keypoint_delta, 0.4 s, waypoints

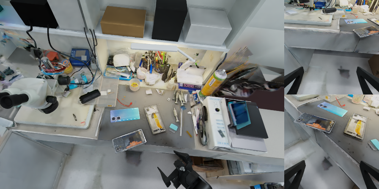R 154 689 82, -53 52 67, 75 -7 66, 99. L -240 673 -89, 1 38 93, 100 -2 0, 99. Base. Camera 754, 5 85 52, 100 -6 0

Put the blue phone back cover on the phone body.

R482479550504527390417525453 L498498500499499501499498501 B500500500
